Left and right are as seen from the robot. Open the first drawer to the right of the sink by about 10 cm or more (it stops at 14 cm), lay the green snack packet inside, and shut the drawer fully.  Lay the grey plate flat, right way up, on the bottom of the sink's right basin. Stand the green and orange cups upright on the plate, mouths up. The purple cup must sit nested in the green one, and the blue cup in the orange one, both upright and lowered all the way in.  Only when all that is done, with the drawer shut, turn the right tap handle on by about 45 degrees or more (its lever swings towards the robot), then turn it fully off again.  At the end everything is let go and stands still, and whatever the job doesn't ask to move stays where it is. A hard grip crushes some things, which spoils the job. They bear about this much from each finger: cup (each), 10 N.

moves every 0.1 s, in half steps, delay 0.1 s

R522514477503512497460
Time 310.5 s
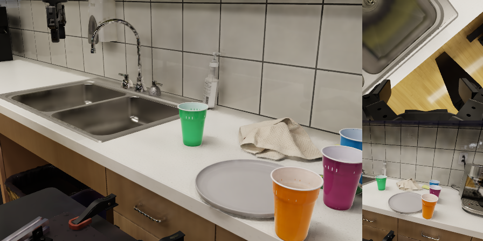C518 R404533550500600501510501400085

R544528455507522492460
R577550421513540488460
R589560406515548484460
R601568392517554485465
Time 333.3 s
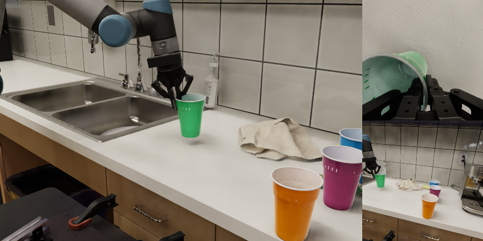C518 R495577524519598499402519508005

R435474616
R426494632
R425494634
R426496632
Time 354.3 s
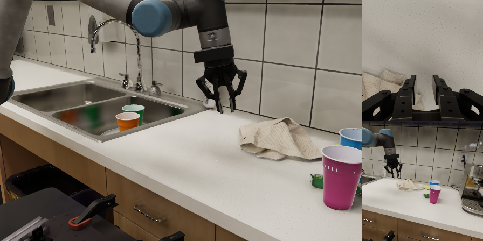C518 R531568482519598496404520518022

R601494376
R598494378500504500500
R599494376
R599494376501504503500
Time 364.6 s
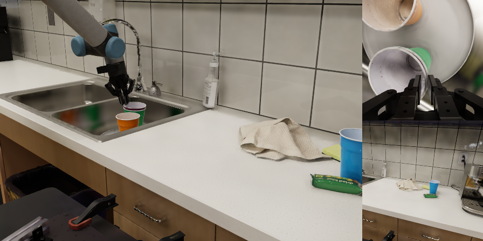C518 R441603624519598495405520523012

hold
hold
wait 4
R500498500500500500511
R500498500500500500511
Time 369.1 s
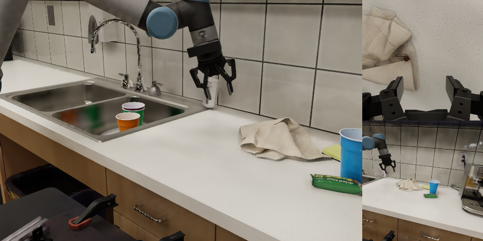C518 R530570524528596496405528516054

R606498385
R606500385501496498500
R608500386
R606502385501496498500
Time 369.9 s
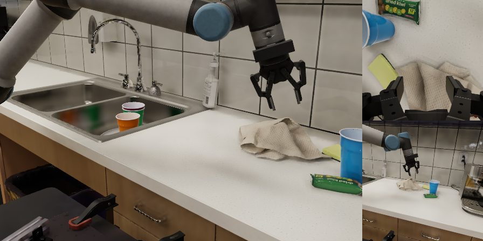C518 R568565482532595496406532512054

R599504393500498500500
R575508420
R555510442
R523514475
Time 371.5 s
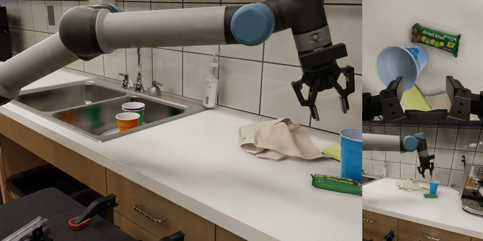C518 R586565463532595496406532511054

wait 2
R506526500
R512552498
R518568498
R518564498
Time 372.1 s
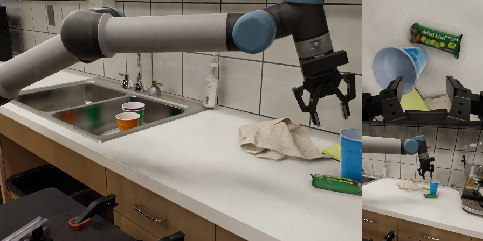C518 R588570463532595496406532511054

R520562499
R520562497
R518554498
R516546498
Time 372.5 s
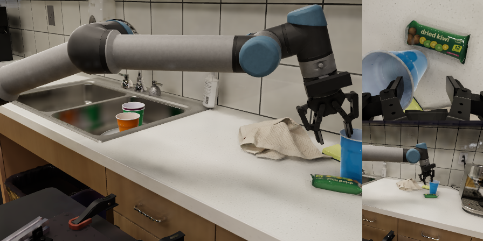C518 R591581462532595496406532511054

R509526499
R504512500
hold
hold
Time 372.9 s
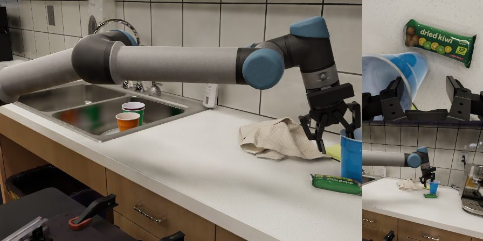C518 R592586462532595496406532511054

R502494501
R502494501
R500494500
R500498500
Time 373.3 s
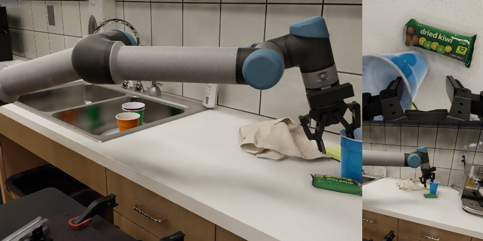C518 R593586462532595496406532511054

R501498498
hold
hold
R498504499
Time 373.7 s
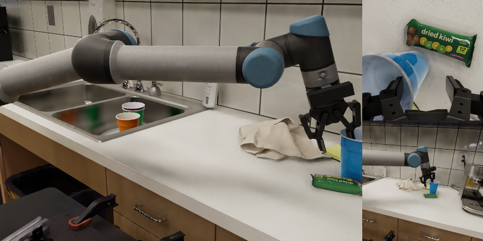C518 R593585462532595496406532511054

hold
R500502500500500500460
R501496498500500500460
R501498498500500500460
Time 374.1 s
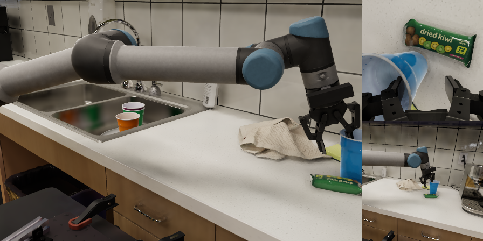C518 R593586462532595496406532511045

R500502500500500500469
R500504500500500500484
R500502500500500500494
hold
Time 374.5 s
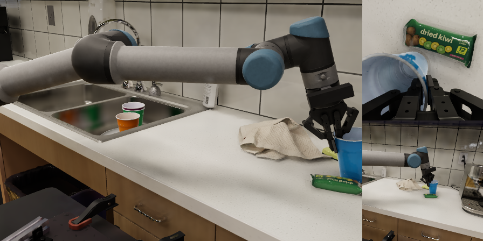C518 R593586462532595496406532511006

hold
R484470502
R466442504
R435420524
R419418541
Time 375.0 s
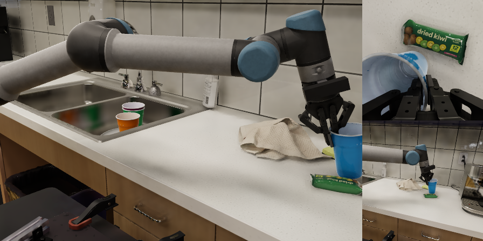C518 R589581463531595496406532511006

R396444573
R388468591
R380490607
R381490610
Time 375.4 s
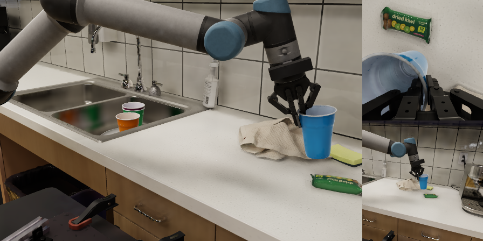C518 R570574475531595496406532511006

R381492610
R381494610
R382494608
R381494610
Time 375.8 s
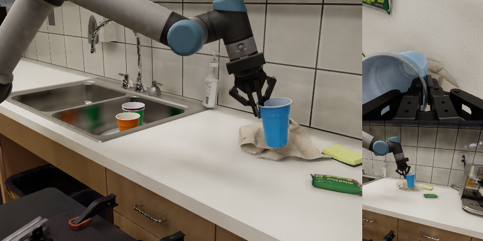C518 R549574495532595496406532511006

R381494610
R379496609
R379496609
R380496607
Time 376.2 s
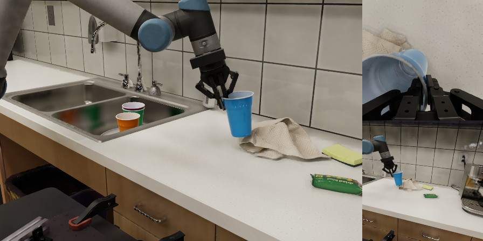C518 R528575514532595496406532511006

R379496609
R380498607
R379498609
R380498607
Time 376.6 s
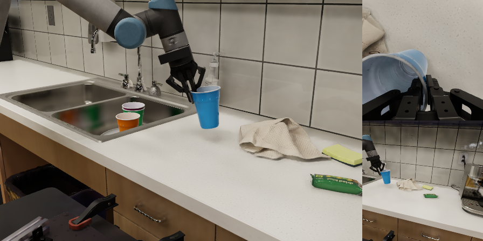C518 R506575533532595496406532511006

R379498609
R377500608
R377500608
R378500606
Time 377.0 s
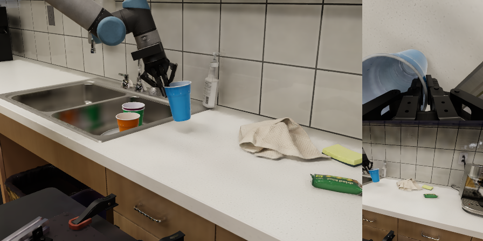C518 R485575552532595496406532511006

R380500607
R380500607
R378504606
R378506606
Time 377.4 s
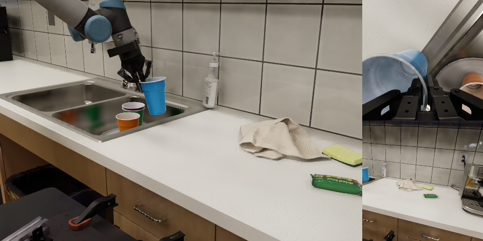C518 R463576571532595496406532511006

R382516602
R385520599
R413522573
R436518552
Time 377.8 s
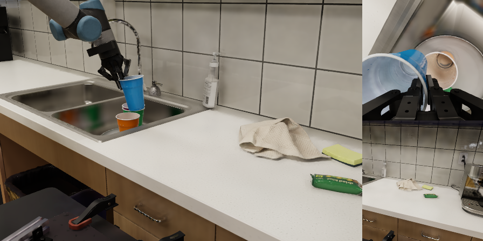C518 R443578590532595496406532511006

R471510523
R485506511
hold
hold
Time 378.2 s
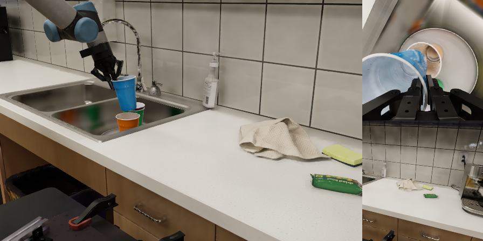C518 R437580594532595496406532511006

R497524503
R496548505
R496568505
R497570503
R497570501
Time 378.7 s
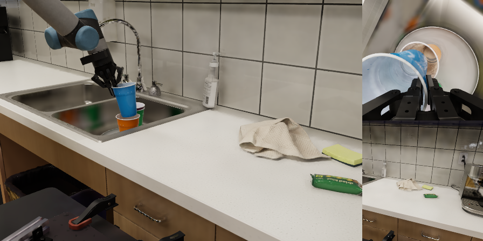C518 R437588595532595496406533511006

R498572499
R496564499
R496558499
R496534499
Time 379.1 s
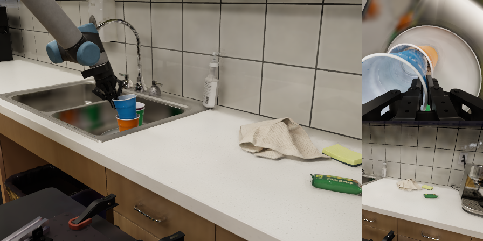C518 R437599595532595496406533511006

R499518497
R499502497500500500514
R499502497500500500505
R496502499
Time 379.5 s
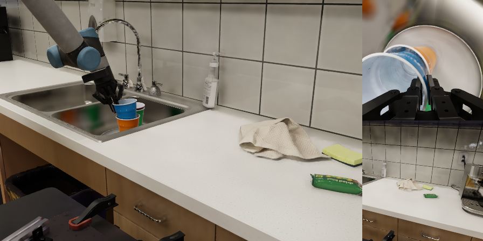C518 R437602595532595496406533511012

R496502499500500500493
hold
hold
hold
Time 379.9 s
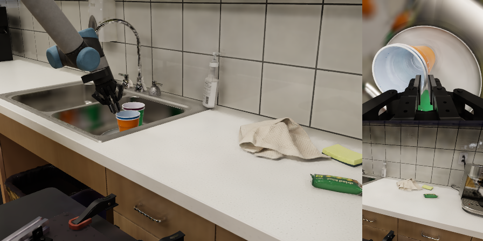C518 R437603595532595496406533511011

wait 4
R500500500500500500512
R500500500500500500512
R500500500500500500510
hold
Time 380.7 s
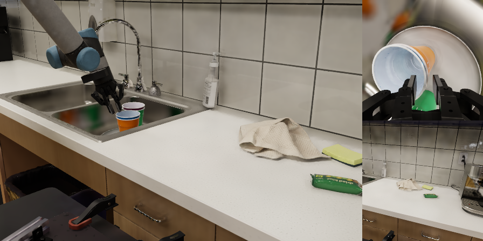C518 R437603595532595496406533511022

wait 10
R497468497
R493434495
R503398471502506501500
R517386453504512501500
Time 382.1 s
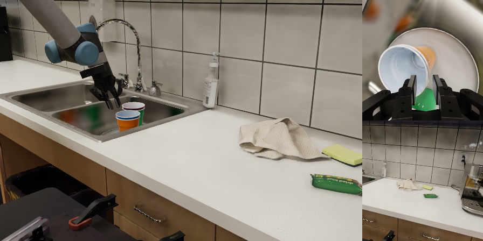C518 R436596594532595496406532511022

R527410410509534504516
R528442386512550503516
R527478356517568505514
R528490348517574505500
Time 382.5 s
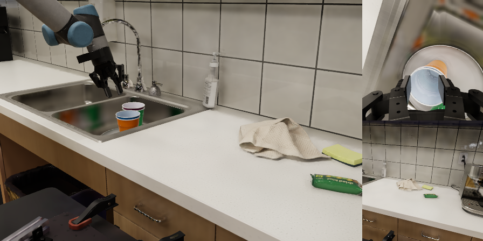C518 R440582578529596494410529533037

R526500338519578507500
R527502341519578507500
R525502340519578507500
R525502340519578507500
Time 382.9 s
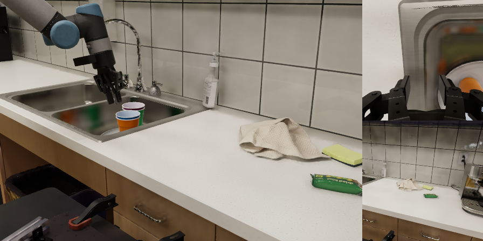C518 R445582549522597493435520573038

R525502340519578507500
R525502340519578507500
R525502340519578507500
R525502340519578507500
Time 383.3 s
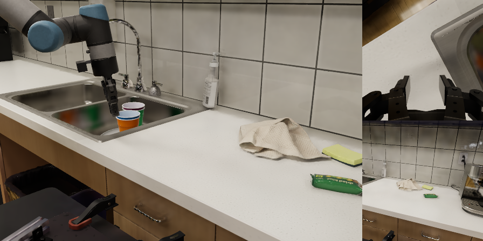C518 R449583521514599495477508597038

R524502342519578506500
R524502342519578506500
R525504340519578507500
R526506342519576507500
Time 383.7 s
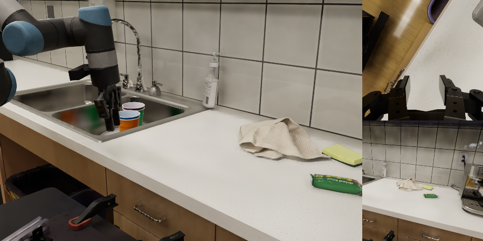C518 R453584492509600501525496597038

R526530353517566505500
R525550366517556500500
R524586387517540496500
R522600401516530491500
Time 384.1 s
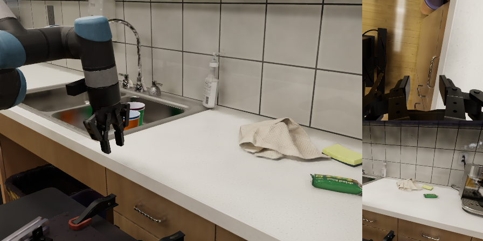C518 R457590467509599509560487579038

R515590431512516492500
R509566450509512495500
R504532478504506500500
R502516490
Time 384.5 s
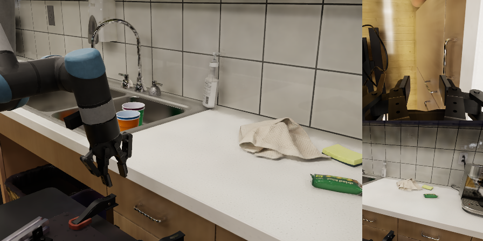C518 R460604455514598514568480570038

hold
hold
hold
R503532499
R503564499
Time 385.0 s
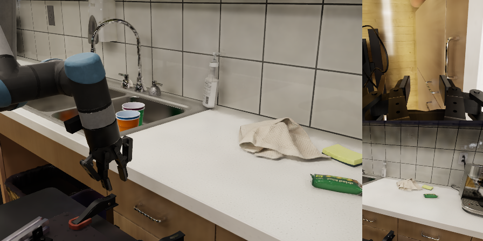C518 R460606454514598515569479570038

R504596501497500501500
R502602505
R503594508501500498540
R503582510507500494540
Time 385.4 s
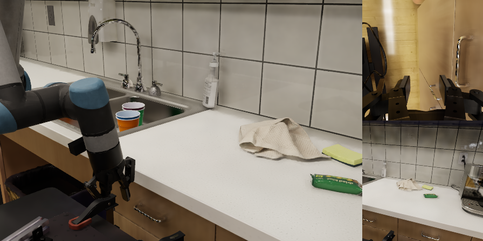C518 R461621454514598514569480570039

R506570511509500493540
R506568511510500491533
R508562512510500491521
R508556512510500491509
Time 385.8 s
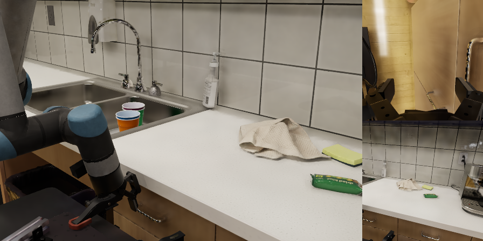C518 R462634456519596519568474569081

R511540515513498488500
R515526517517500483500
R520510519521500480500
R522506521523500479500
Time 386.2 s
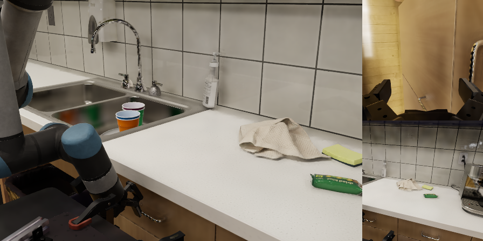C518 R465640459527592527565462566085

R521502523521500480500
R520504521518500481500
R518502520514500486500
R516504519511500489500
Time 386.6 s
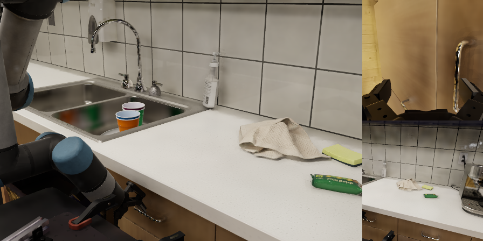C518 R468641463537585538559447560085

R511502511507500494500
R505502504
hold
hold
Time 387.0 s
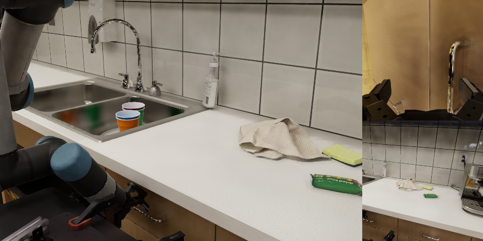C518 R470641464540582541557442558085

hold
R505508504
R509516510
R511522511
R509520510497500501500
R500512500497500503500
